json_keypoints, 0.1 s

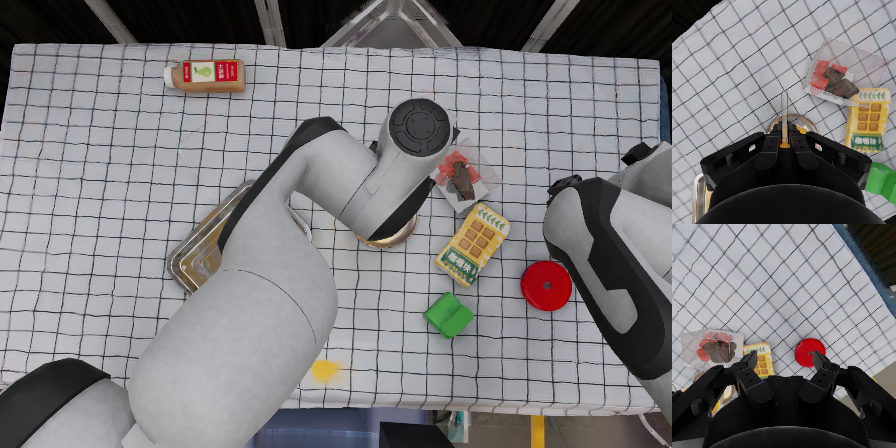R 507 -437 153, 0 0 -100, -67 -74 0, 85. L 586 -147 102, 12 -5 -99, -52 -86 -2, 8. Camera 347 -50 911, 17 1 -99, 7 -100 0
{"right": {"points": [506.8, -436.9, 272.7, 541.9, -398.5, 152.5, 471.2, -476.1, 152.9]}, "left": {"points": [571.0, -140.7, 221.0, 578.6, -158.6, 101.8, 592.9, -134.9, 102.3]}}

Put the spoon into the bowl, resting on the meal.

{"right": {"points": [506.8, -437.0, 272.8, 541.9, -398.5, 152.7, 471.2, -476.2, 153.0]}, "left": {"points": [551.8, -142.9, 217.2, 562.3, -159.4, 98.4, 570.9, -141.4, 98.3]}}
